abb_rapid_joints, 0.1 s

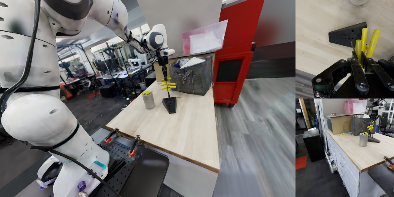R joints -7 24 -9 -97 3 121 49, 641 -169 266, -1 -2 -100, 92 39 -2, 13. Camera -17 -419 503, 71 51 -47, 47 -86 -22
MoveAbsJ [-6.9,24.3,-8.7,-97.3,2.7,121.1,49.1], vmax, fine, tool0;
g_MoveTo 12.7;

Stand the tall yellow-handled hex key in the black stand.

MoveAbsJ [-8.2,25.7,-8.1,-96.3,4.6,122.6,46.7], vmax, fine, tool0;
g_MoveTo 0.3;
